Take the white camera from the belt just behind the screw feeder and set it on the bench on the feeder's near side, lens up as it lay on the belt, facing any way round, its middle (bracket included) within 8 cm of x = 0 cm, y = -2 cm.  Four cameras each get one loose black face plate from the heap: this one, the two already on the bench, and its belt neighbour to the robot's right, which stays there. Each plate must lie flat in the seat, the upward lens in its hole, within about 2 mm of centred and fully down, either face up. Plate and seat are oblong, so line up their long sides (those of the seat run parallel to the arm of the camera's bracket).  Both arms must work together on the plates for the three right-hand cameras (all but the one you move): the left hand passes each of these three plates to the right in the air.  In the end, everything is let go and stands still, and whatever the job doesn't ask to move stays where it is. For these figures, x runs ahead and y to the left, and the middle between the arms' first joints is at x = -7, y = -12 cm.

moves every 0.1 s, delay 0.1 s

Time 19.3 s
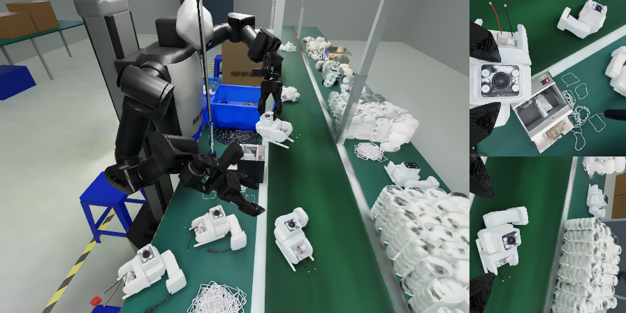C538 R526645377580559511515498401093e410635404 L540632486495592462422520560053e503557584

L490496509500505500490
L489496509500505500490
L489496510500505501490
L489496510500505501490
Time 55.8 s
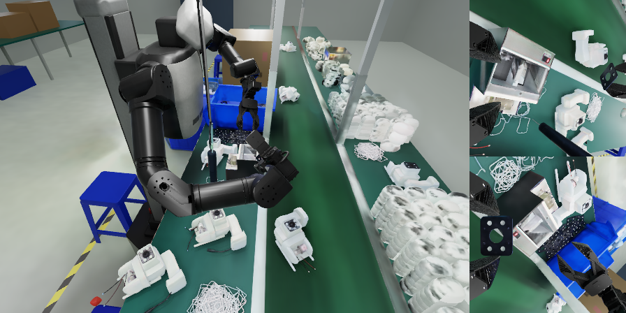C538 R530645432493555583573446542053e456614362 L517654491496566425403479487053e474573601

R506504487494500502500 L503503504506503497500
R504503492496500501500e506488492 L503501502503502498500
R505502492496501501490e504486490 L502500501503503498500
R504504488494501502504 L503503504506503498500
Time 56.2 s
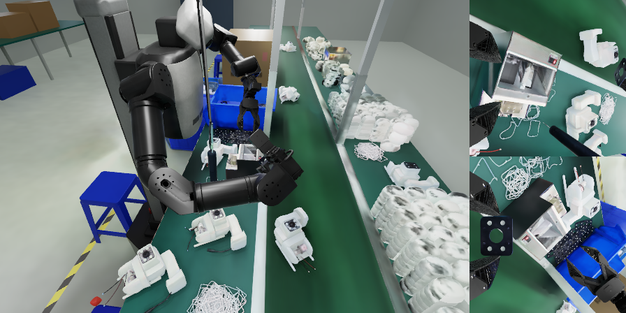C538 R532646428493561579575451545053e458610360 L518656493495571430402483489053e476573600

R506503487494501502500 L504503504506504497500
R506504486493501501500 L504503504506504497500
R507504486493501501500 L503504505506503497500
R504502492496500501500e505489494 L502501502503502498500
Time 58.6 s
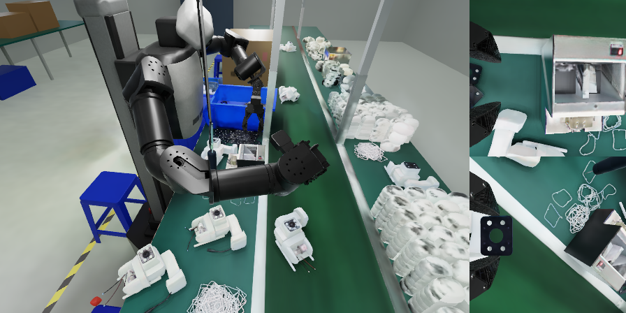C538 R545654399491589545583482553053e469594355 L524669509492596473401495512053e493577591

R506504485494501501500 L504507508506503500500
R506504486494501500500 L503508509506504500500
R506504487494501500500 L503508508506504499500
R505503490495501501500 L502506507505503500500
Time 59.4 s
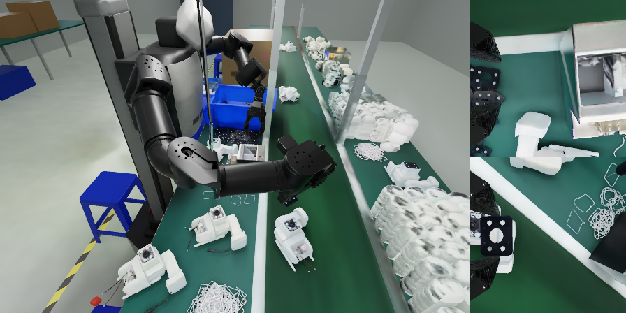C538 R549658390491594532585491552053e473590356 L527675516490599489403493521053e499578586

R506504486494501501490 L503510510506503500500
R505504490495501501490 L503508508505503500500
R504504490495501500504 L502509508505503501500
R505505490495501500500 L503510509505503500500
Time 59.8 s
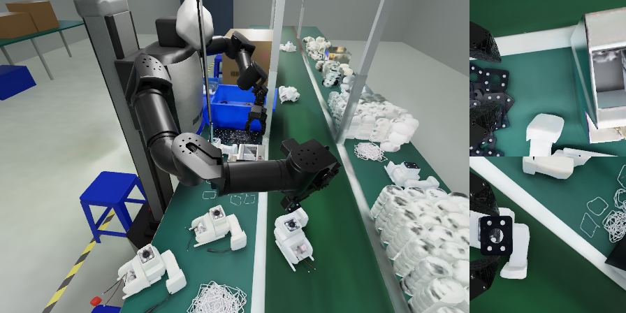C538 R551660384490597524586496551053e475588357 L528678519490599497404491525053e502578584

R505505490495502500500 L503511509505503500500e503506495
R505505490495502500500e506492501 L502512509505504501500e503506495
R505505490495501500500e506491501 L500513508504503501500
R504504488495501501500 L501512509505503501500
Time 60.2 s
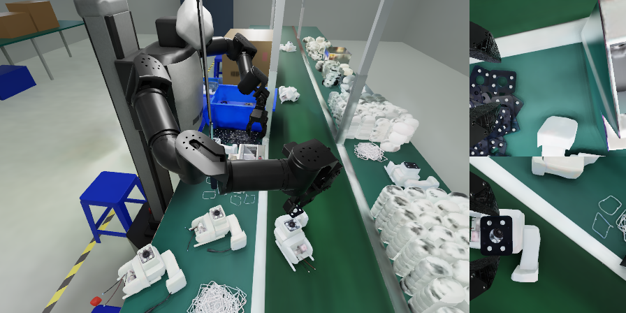C538 R553662380491598518587499549053e477587357 L530683523490599505405489529053e504580581

R504504490496501501500 L501511509505503501500
R504504493496501500500 L501510506503503500500
R503504494496501500500 L501510505502502500500
R502505496 L500510505502501500500
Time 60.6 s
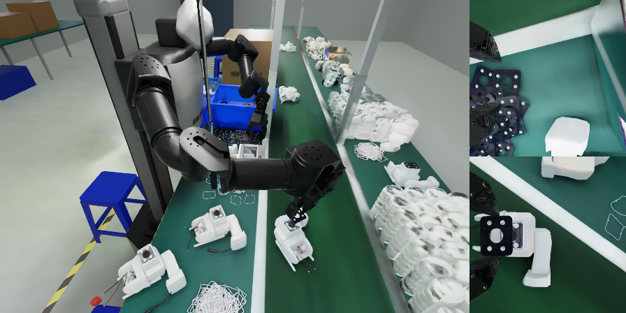C538 R554664376490599512588503547053e479586358 L530687526490599510406487532053e505581579

R502504496498500500500 L499509504502501500500
R502504495497501500500 L499508504502501501500
R502503497e503494500 L500508503502501501500
R502503498498500500500e503493500 L500507503502501500500
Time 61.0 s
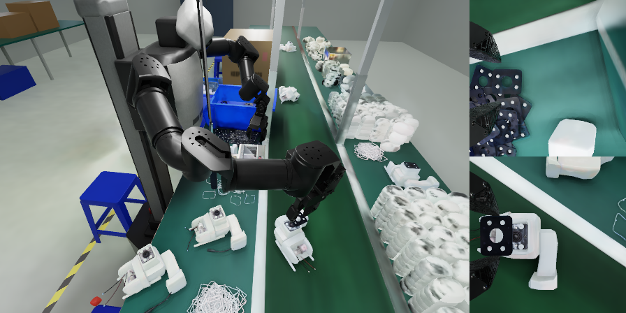C538 R555666374490599509589504546053e479586358 L531690527490599513407486533053e506582578

R501502494 L499506503
R501502496498500500500 L499506503501501500500
R502502497 L499506503502501501500
R502502498498500500500 L499505502
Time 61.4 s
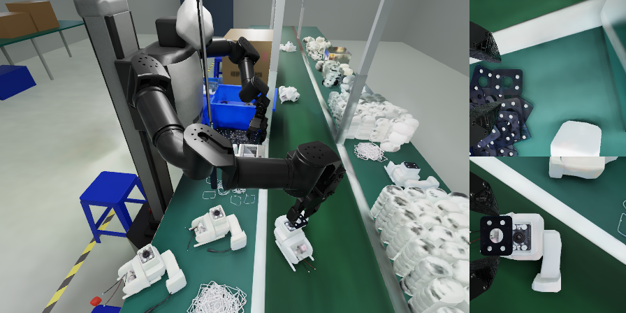C538 R555667373490599507589505546053e480584359 L531692528490598515407485534053e507583577

R501503497 L500505502501501500500
R501503498498501500500 L500505503
R502502498 L499506503501501500500
R501502499 L499505503502501500500
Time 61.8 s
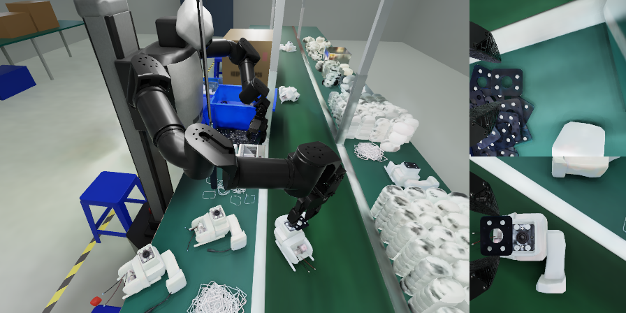C538 R556667371490599505589506545053e481585359 L531694529490598516407485534053e507583576

R501503498498500500500 L499505502
R501503497 L499505502501501501500
R502502499 L500506503
Re503495501 L500504502
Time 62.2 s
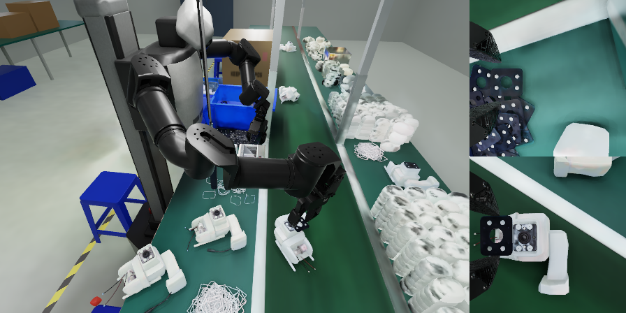C538 R556668370490599503589507544053e481585359 L531696530489598518408484535053e508584575

Re502495500 L499502501
hold
hold
hold
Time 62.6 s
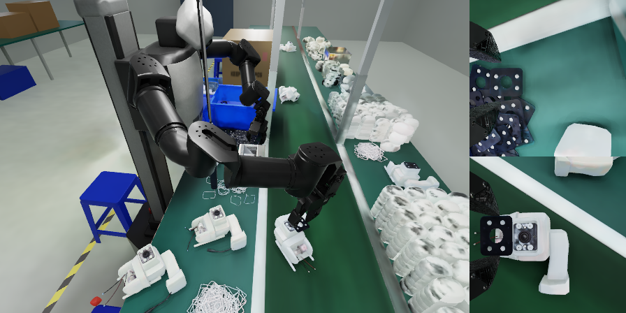C538 R556669371490599503589507545053e482584360 L531697530489598518408483535053e508584575

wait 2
R497505504
R496508508
R494511511
R494511510
R494510509
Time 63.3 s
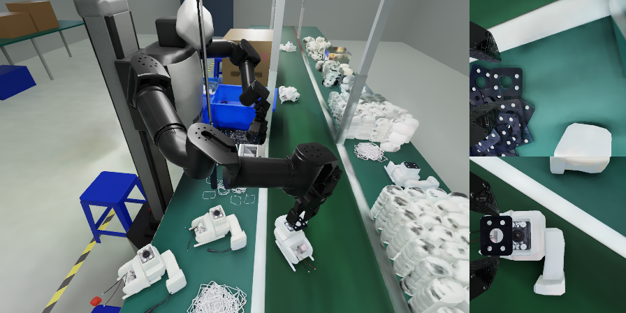C538 R555671373491600503590507544053e481585359 L531697530489598518408483535053e508584575

R495509509499500500500
R496508508
R496508508
R497506505
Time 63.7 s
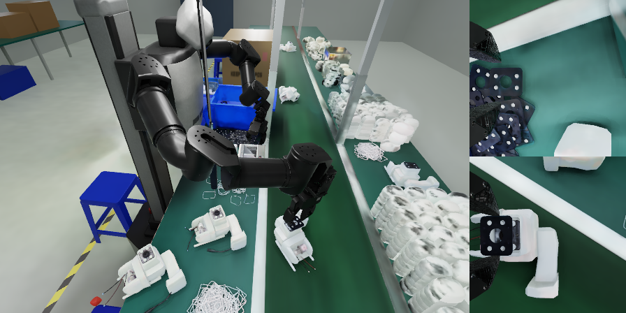C538 R554674376491600502590507544053e480586359 L531697530489598518408483535053e508584575

R497504503 L500502501
R499503502 L500505501
R499503501 L499507502
R499503501 L499506502
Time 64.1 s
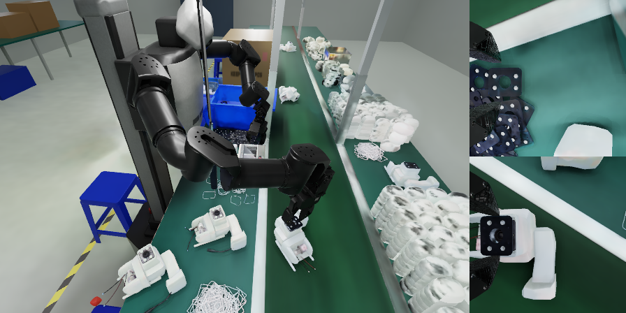C538 R553675377491600502590507544053e480586359 L531698530489598518408483535053e508585575

R499503501 L500505502
R499503501 L500505501
R499503501 L500505501
R499503501 L500505501
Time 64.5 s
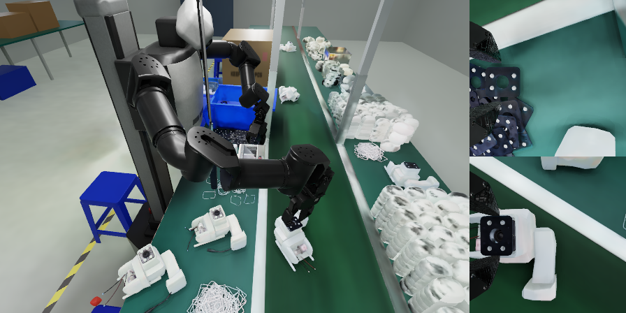C538 R553676377491600502590507544053e480587359 L530700531489598518408483535053e508586575

R499503501 L500505502
R500503502 L500505502
R500503501 L500505501
R499502501 L500505501
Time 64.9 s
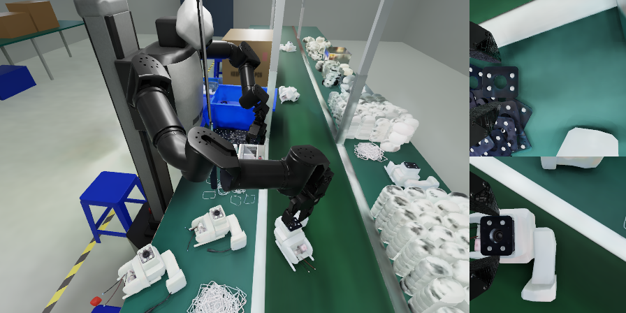C538 R553677377491600502590507544053e480587359 L530702531489598518408483535053e507587574

R499502501 L500505501
R499502501 L500504501
R500502501 L500502501
hold
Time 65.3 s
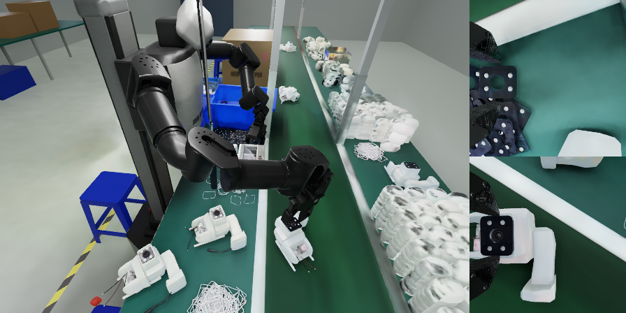C538 R553677377491600502590507544053e480587359 L530704532489598518408483535053e507588574

hold
hold
hold
R499500501500499500514 L501500500500500499485
R499500500500499500512 L501500500500500499485
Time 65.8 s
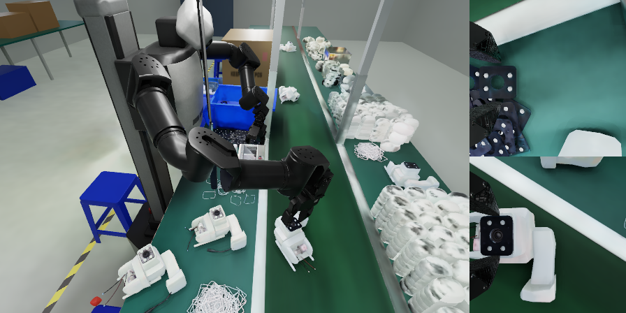C538 R553678377491600502590508544054e480587359 L530704532490598518408484535051e507588574

R500500500500500500509 L499500500500500500489
L499500501500500500494
L500500501500500500494
L500500500500500500494
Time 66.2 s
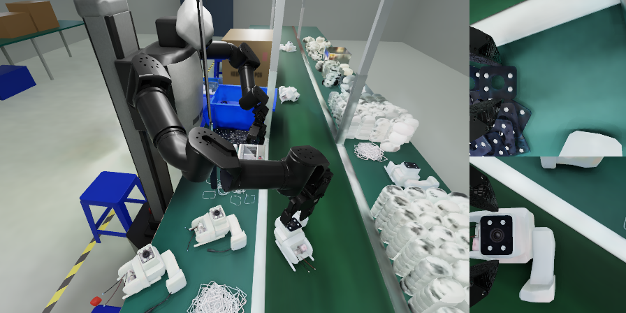C538 R553678377491600502589508544064e480587359 L530704532490598518408484535044e507588574

L500500500500500500504
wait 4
R498492506502499500500 L500486495499500500500
R495484511505498500500 L501473491498499500500
R497486511505498499500 L504474489497498499500
R500491508504499499500 L504481490496498498500
R499494508504499500500 L501485492496498499500
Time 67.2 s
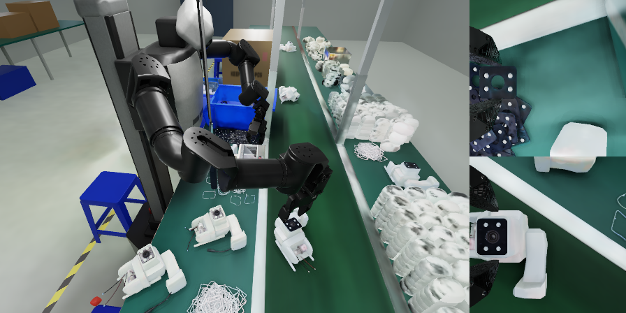C538 R551674380491599507589505546064e478586358 L530696529489598515407485534044e507585576

R498494507504499500500 L502485492497498499500
R498494506504498500500 L503485492497498499500
R498495506504498500500 L502485491497498499500
R498495506503499500500 L502485492497498499500
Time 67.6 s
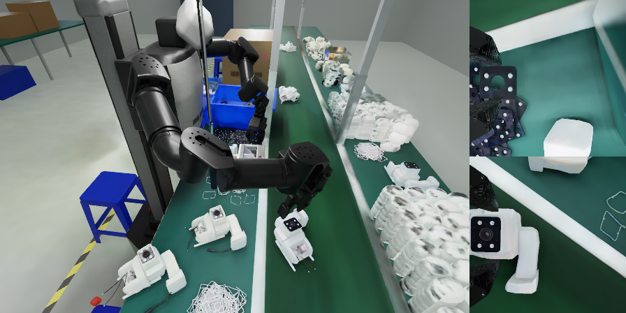C538 R551672383490599512588503548064e477586357 L529691526490599511406487532044e506583578

R498496504503499500500 L501488493497498499500
R498496506503499500500 L501488493497498499500
R498496506504499500500 L501487491496497499500
R497495508505498499500 L501486490495497499500
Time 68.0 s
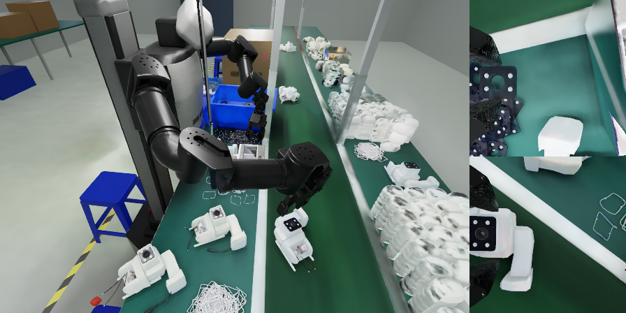C538 R550670385490598516587501549064e477585356 L529686523490599506405488530044e504582580

R497495507504499499500 L501487491495497499500
R497495507504499500500 L499488491495497500500
R498495509505498500500 L499487490495497500500
R498496507505499500500 L500487490495497499500
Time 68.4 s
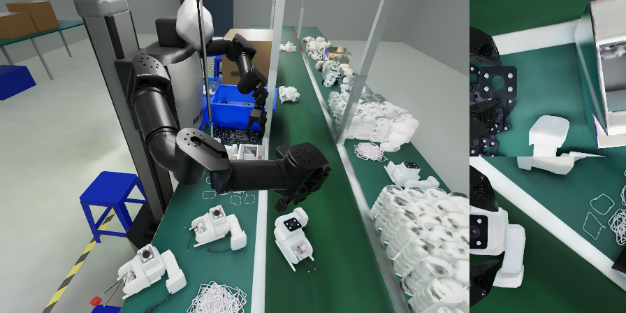C538 R548668388490597522586497551064e475585355 L528682519490599499404490527044e502581582

R498497504503499500500 L501491493497498499500
R498497505503499499500 L500491493496497500500
R497495509505499499500 L498490491495497500500e492504507
R496494510506498499500 L499488490494496499500
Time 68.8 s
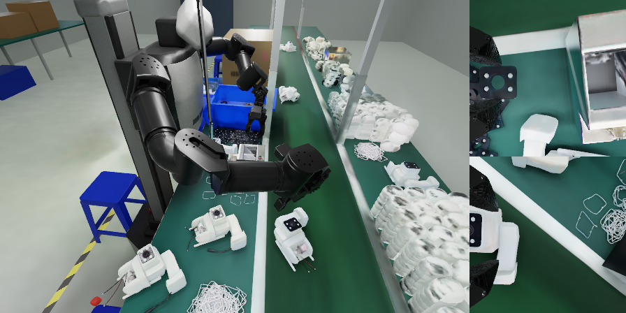C538 R548667390490596527586494551064e475585355 L528678516490599493403492523044e500580584

R496494510506498499500 L498488489494496500500
R496495509506498500500 L499488490494496500500
R497496508505498500500 L500490492495497499500
R497496509505499499500 L499490492494496499500
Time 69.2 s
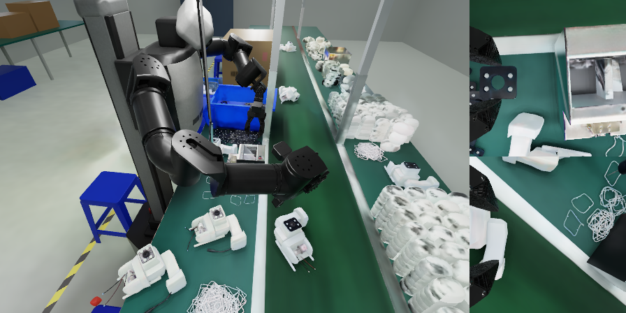C538 R546665394490593535584489553064e473586354 L526673512490598484402493519044e497581587

R496494511506498499500 L498489490493496500500
R495494511506498499500 L499488490493496500500
R496494511506498499500 L499488490493496500500
R495494511506498499500 L499489491494496500500
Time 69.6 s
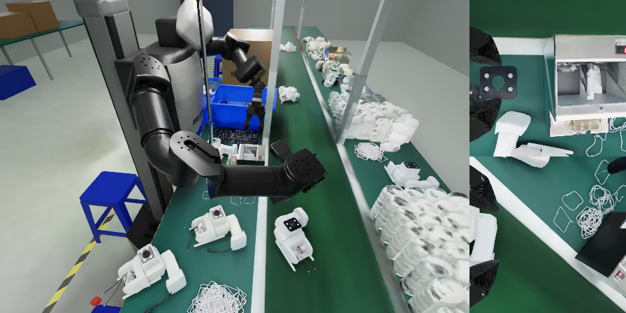C538 R544663398490590542583484554064e472586354 L525669508491596475401494514044e494581590

R496494512507498499500 L499489491493495500500
R495494512508498499500 L499488490492495501500
R495494512507499499500 L499488491492495501500
R494494512507499499500 L499489490493495500500
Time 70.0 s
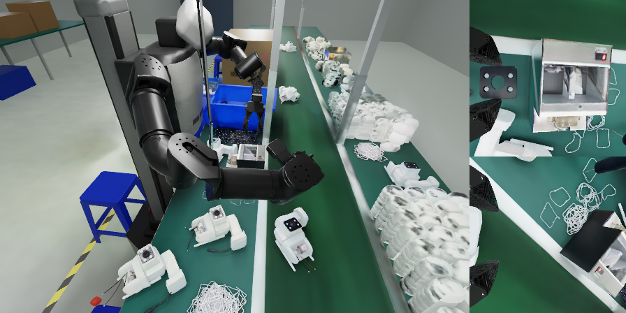C538 R542661403490586551581478554064e471587353 L524665504491593464400494508044e490580592

R496495509505498499500 L500493494495497500500
R496496509505498499500 L499492494495497501500
R495494512507498498500 L498491493493496501500
R494494513507498498500 L500490492492495501500
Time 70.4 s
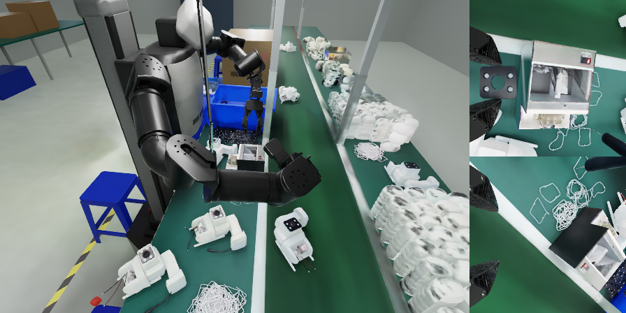C538 R540659407490581557580472553064e470588353 L523662500492589455400493503044e487579594

R494494513507498499500 L498491493493495502500
R496495510506499499500e497507501 L500493495495497501500
R496495509505499499500e496507501 L500494495495497501500
R495494512506499499500 L499493493493496501500
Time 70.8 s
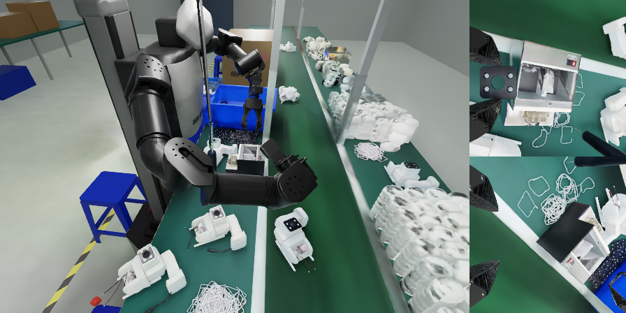C538 R538657411491576564578466552064e468590353 L522658497493584447400491498044e484577596

R494493515507498498500 L499492493493495501500
R494494514507498498500 L499492494493495502500
R495495510506499499500 L499493495494497502500
R495495510506499499500 L500494496495497502500
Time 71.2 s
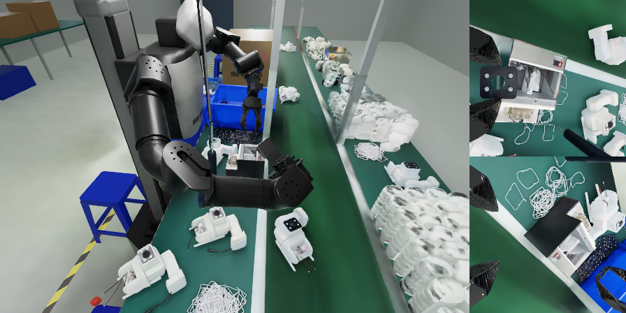C538 R536655416491570571576459550064e467591353 L521655494494578438401488494044e480576598

R495494512507499498500 L499493494494496502500
R494494512507499498500 L499493494493496502500
R494494512507498498500 L498493495493496502500
R495495511505498498500 L498495496494496502500
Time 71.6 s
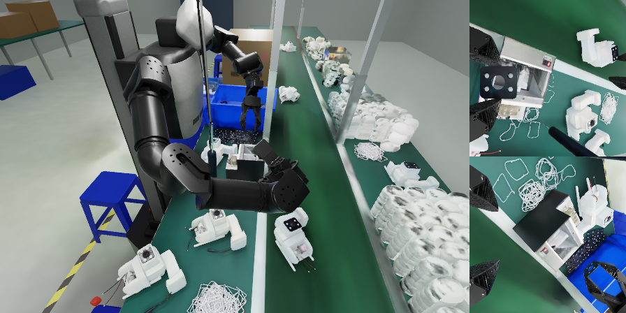C538 R534653421491563577575453547064e466593353 L520652491495571430402484490044e477574600

R496495512505499499500 L498496496494497502500
R494493513507499498500 L498495495494497503500
R493493514507499498500 L498495496494496503500
R493494513507499498500 L498494495493496502500
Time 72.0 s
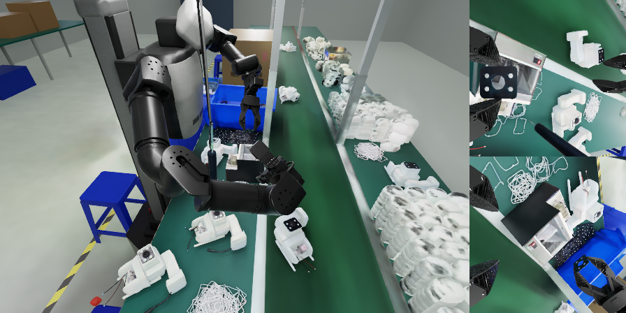C538 R532651426492557582573447544064e465594353 L519649488496564424403480487044e475573601

R494494512506499498500 L498496496494497503500
R495495512506499499500 L498496496494497503500
R494493514507499498500 L498495495493497503500
R494494514507499498500 L498496496493497503500
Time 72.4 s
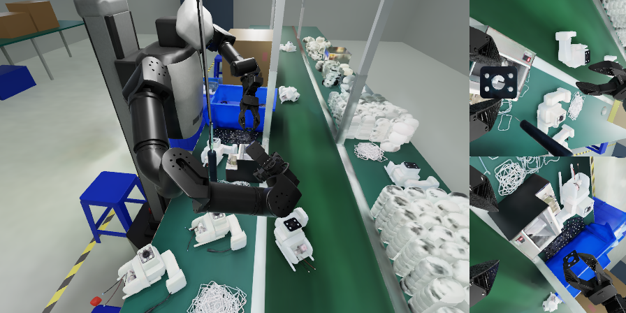C538 R530649431492549587571442539064e464596354 L519646486498556417404475485044e473573601

R493495513506499498500 L498496496494497503500
R494495513506499498500 L498496496494497504500
R493494512506499498500 L498495495494498503500
R494494513506499498500 L498496495494498503500
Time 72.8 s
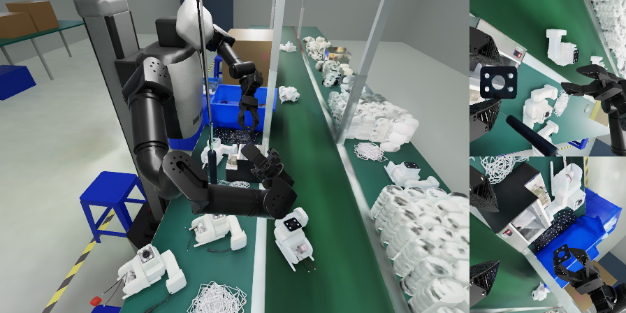C538 R528647436493542591569437535064e463598354 L518644484499548412406469484044e472573602

R493494514506499498500e496511504 L498495495493498504500
R493494514506499498500e496511505 L498496495493498504500
R493494514507499497500 L498496495493497503500
R496495509504499498500 L498498497496498502500
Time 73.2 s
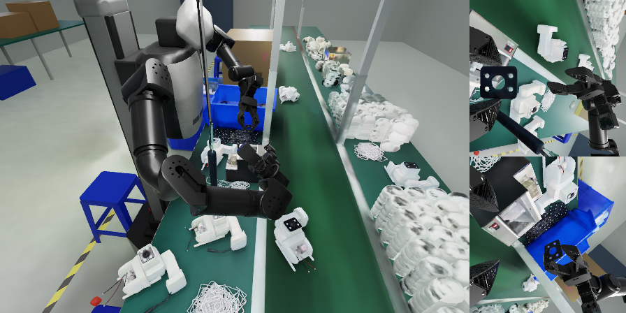C538 R525644441493534594567432530064e462602356 L517641481500539408408464485044e472574602

R496496508504500499500 L499499497497499502500
R496494511505500498500 L500497495495499503500
R493495514506499498500 L499496494493498504500
R493494514506499498500 L499497494493498503500
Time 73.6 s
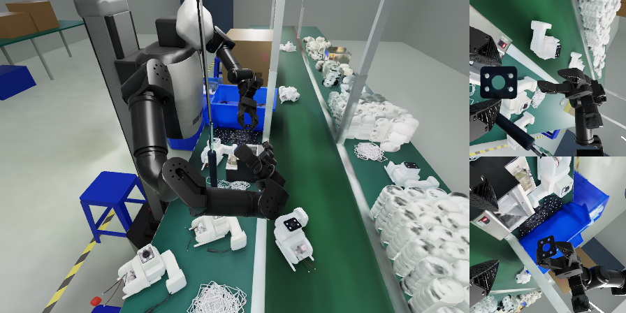C538 R524643445494528596565429525064e461604357 L517640480501532405410459485044e472575601

R493494513506500498500 L498497494494499503500
R495495509504500498500 L498498495496499503500
R495496510504499498500 L499499495495499502500
R495494513506499498500 L500499494494499503500
